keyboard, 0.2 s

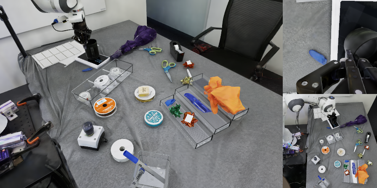R -354 502 981, 0 100 0, 56 0 83, 5. Camera 612, -3 67 74, 100 5 0

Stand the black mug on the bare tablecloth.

> d1 r21 s1 x5
